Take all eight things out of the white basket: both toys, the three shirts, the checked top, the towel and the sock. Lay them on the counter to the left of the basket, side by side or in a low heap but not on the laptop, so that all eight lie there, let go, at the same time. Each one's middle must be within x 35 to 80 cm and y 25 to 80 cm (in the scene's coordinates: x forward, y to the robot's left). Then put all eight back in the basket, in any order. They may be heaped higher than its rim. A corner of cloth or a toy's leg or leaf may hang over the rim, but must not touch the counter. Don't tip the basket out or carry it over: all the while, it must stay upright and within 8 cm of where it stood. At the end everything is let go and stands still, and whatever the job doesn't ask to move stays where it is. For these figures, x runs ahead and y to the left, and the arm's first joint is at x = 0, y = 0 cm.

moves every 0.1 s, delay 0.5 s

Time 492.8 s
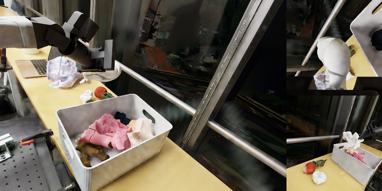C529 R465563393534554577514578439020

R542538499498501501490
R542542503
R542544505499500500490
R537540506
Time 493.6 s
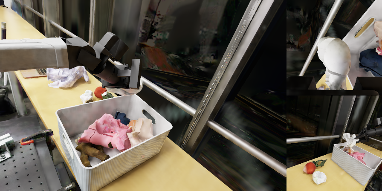C529 R488571388540555573507578438020

R514541503496499501490
R512540502496499502490
R511539501496500502490
R511540500496500502490
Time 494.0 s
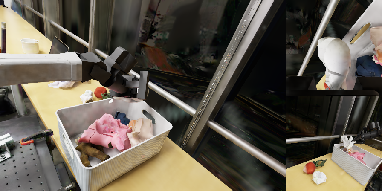C529 R496579389541554574507579439020

R510541500495500502490
R510542500495500503490
R510543499495500503490
R510543499495500503490
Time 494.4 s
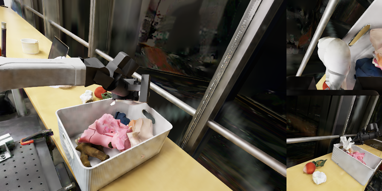C529 R497582390540554574507578438020

R509540499495500503490
R509537499495500502490
R509536498495500502490
R509534499495500502490
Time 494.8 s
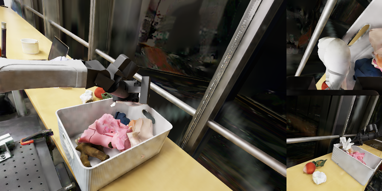C529 R498584391540555573507578438020

R509534498496500502490
R507531498496500502490
R505520498497501501490
R503506498
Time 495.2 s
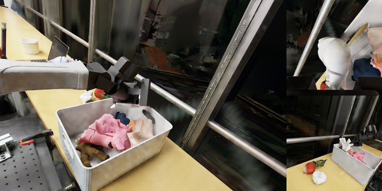C529 R498586391540555573507578438020

R502497500
R501496500
R500496500
R499497500
